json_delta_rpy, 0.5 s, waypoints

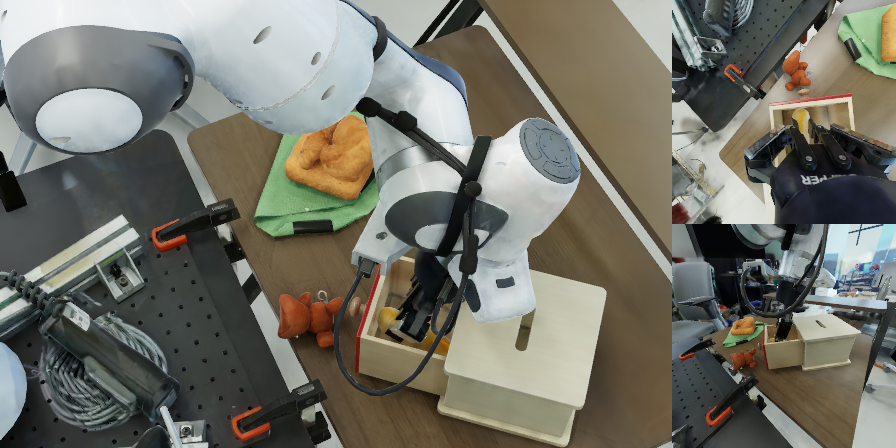R 478 -84 70, -33 11 -94, 68 72 -15, 22. Camera 179 -639 1265, 20 50 -85, 93 -36 1

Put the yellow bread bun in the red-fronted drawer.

{"arm": {"position": {"x": -2.8, "y": -4.6, "z": 0.4}, "rotation": {"roll": -2.4, "pitch": -0.9, "yaw": -0.3}, "grip": 0.43}}
